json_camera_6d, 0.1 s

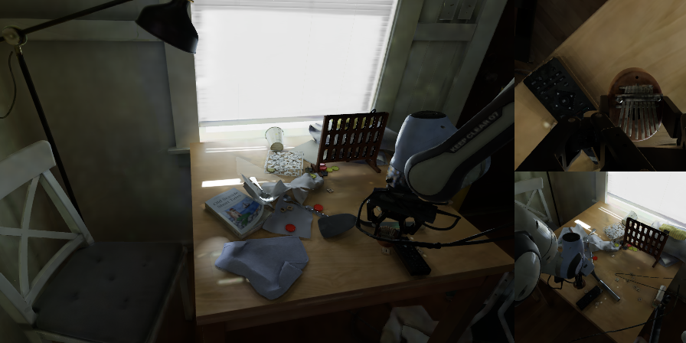R 351 172 814, -2 85 52, -87 -27 41, 52. Camera 646, 3 -85 -53
{"arm": {"position": [0.351, 0.172, 0.814], "rotation": [-0.493, 0.446, -0.747, -0.870, -0.275, 0.409], "gripper": 0.052}}

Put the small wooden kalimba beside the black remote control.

{"arm": {"position": [0.388, 0.169, 0.814], "rotation": [-0.415, 0.467, -0.781, -0.909, -0.244, 0.337], "gripper": 0.012}}
